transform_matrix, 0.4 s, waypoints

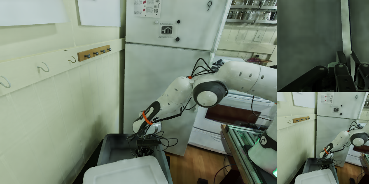R 553 -55 -432, -14 41 -90, 96 29 -1, 10. Camera 484 542 395, 20 -87 -45, -96 -26 6
matrix: -0.261 0.956 -0.135 0.553 0.862 0.294 0.412 -0.055 0.434 -0.009 -0.901 -0.432; gripper: 0.010

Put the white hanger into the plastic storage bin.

matrix: -0.269 0.953 -0.139 0.553 0.845 0.303 0.441 -0.056 0.462 0.001 -0.887 -0.436; gripper: 0.000
